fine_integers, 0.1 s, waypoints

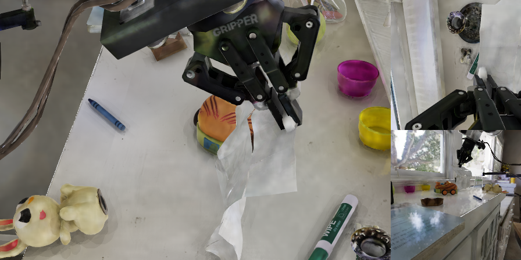R 515 -204 169, 46 -23 -86, -79 32 -52, 9. Camera 333 -595 487, 19 76 -62, 97 -24 0
51488,-20424,16950,-15467,23257,-6742,868

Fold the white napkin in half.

52589,-20948,18792,-15417,23388,-6421,48
